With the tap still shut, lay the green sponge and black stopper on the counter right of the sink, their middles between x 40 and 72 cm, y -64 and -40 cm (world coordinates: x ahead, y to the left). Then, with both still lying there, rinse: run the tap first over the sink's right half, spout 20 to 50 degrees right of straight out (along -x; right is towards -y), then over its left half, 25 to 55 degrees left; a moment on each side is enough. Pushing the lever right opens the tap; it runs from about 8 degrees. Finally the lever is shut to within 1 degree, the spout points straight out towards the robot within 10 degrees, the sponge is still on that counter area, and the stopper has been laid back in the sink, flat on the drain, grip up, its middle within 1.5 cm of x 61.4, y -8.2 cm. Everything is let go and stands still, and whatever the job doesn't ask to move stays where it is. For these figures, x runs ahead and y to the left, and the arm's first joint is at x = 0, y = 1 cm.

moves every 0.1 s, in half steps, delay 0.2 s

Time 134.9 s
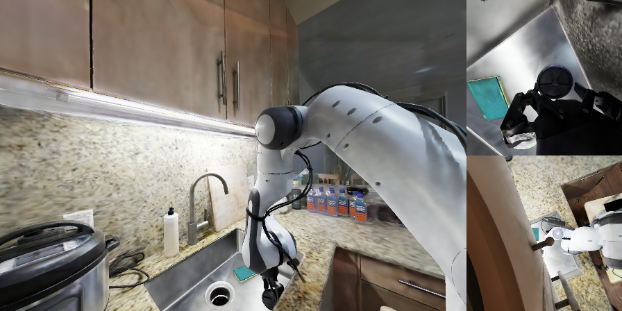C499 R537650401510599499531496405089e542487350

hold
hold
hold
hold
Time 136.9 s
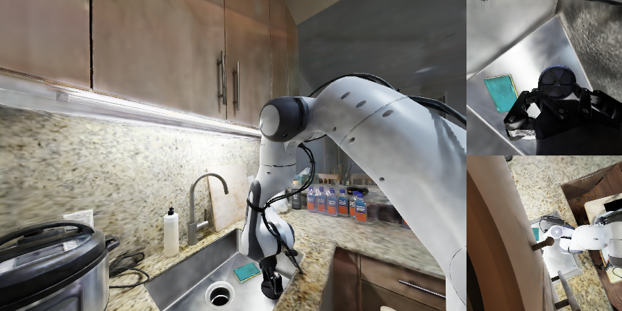C499 R536637406508600500530497405075e545478344

R509358464497496496490
R524352483497496496490
R533346501
R550380521497500496490
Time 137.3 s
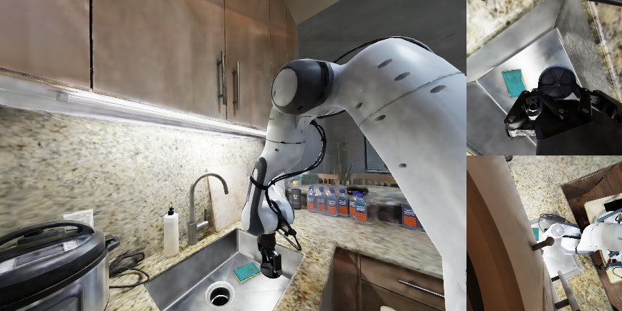C499 R537616407508600500534497406075e552465332

R560418536
R566452547
R552478535498498495490
R551490544498496495490
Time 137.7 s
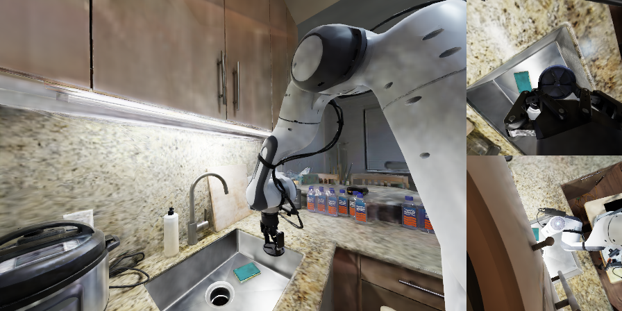C499 R543604412507600500534497406075e558460327

R551496553498496495490
R558500566496496495490
R547502553496498495490
R547504558
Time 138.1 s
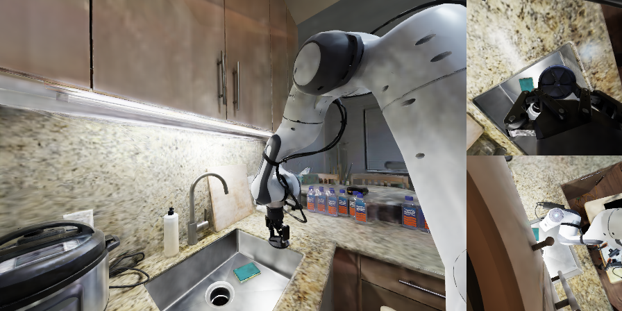C499 R550602420508600501535498406075e560461329

R545504561
R548502569
R537502555
R540502559496498498490
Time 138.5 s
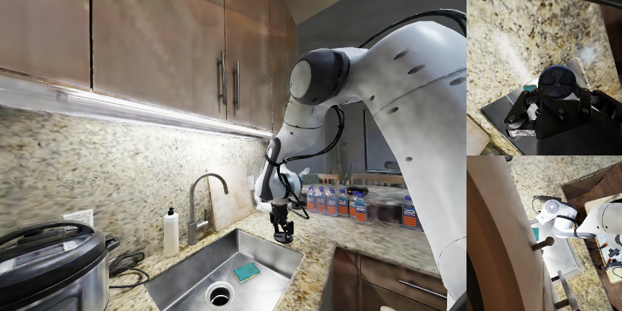C499 R558602429509600501536497407075e560464334

R540504561
R547502571
R535502554
R537506559
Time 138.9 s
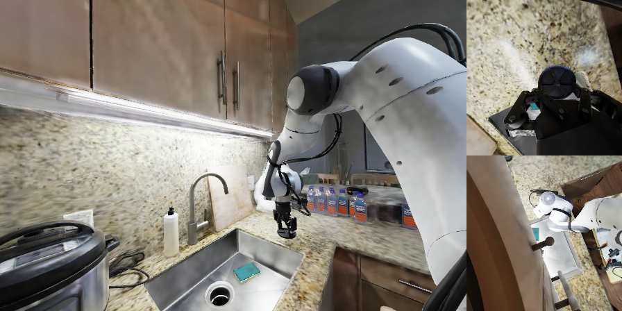C499 R565602438510600501537497407075e561467340

R536508561496498500490
R537508564
R529508553
R520520540
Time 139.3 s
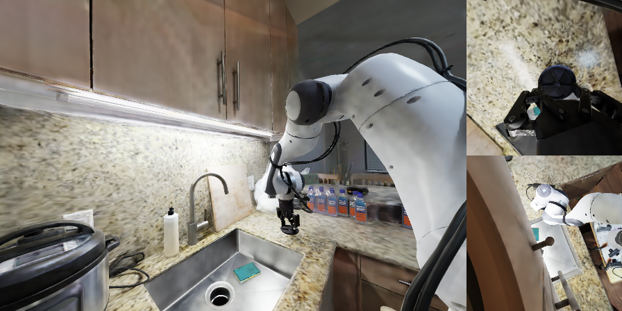C499 R572603446510600501538497407075e563472345

R510530528
R503536520
R503534517
R501524516
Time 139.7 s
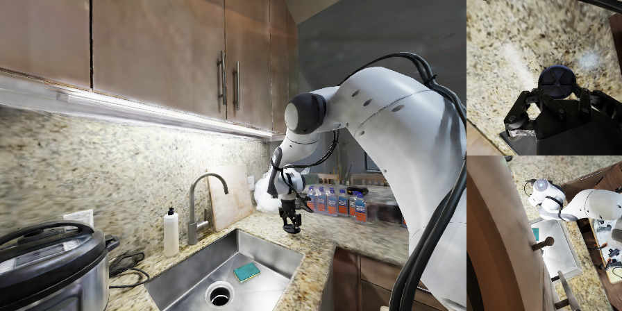C499 R576607451510600500538496408075e564477350

R498518513
R495514509
R495516506
R495516506
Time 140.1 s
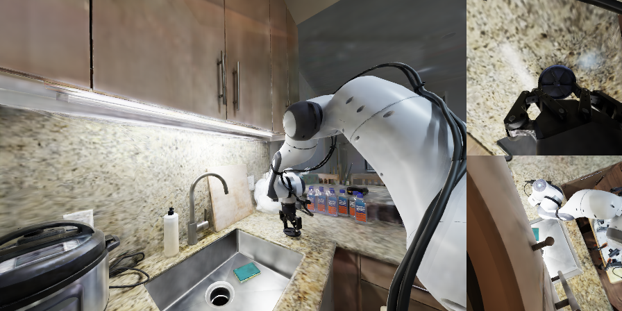C499 R577610452510599499538495408075e564479353

R495518506
R496514507
R496508507
R496502507
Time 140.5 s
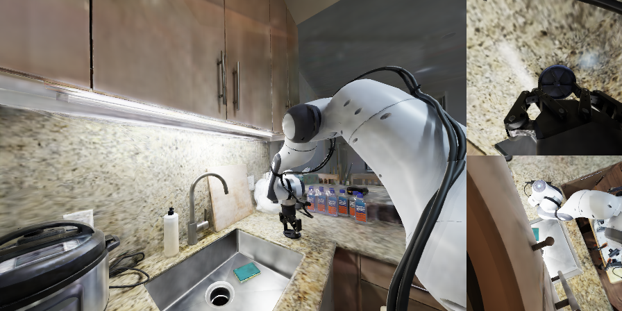C499 R577613452510599498538495408075e563480354

R496498507
R496498507
R496500507
R497500505
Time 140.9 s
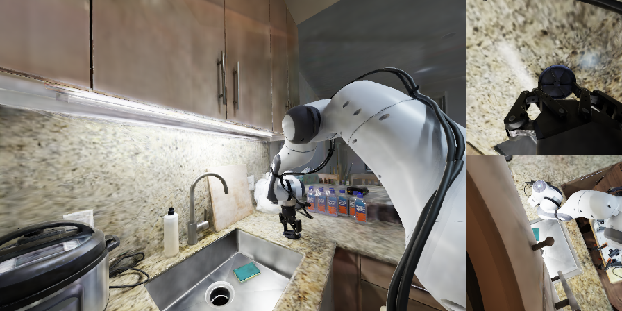C499 R576613453510600499538495408075e563481354

hold
hold
hold
hold
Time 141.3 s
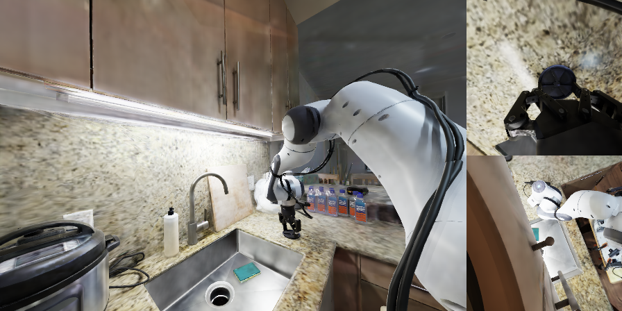C499 R576613453510600499538495408075e563481354

R501500498500500500514
R499502497500500500514
R499482497500500500514
R499460497500498500508
R470442489
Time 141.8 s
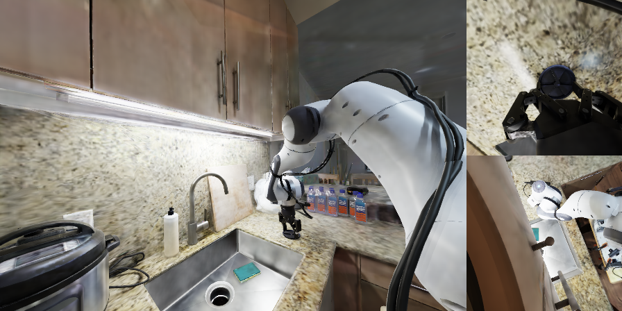C499 R576613454510600499538496408089e563481354

R441428474
R415438459
R402454445496498498500
R402474436496500495500
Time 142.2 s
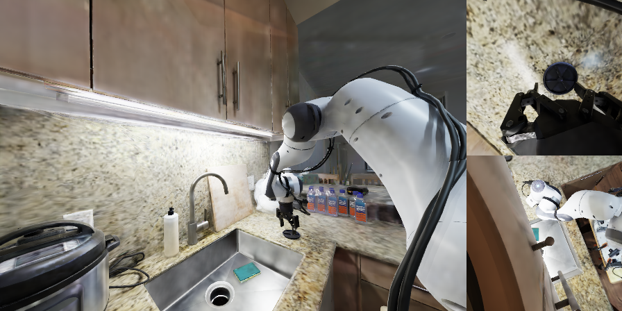C499 R568606455508600502540498408089e561479352

R434486439495500493500
R440488442495500493500
R441488445496502494500
R432486445497502492500
